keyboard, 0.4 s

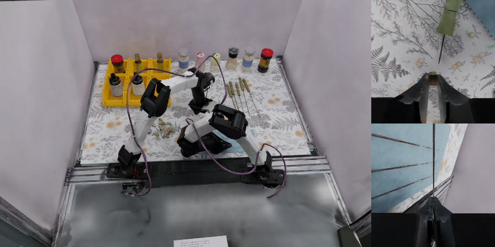R 201 1108 722, 75 43 51, 35 -90 26, 1. L 62 1103 911, 20 97 -16, -67 2 -74, 11. Camera 1155, 0 79 61, 100 0 0

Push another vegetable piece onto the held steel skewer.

R> x1 L> d2 x3
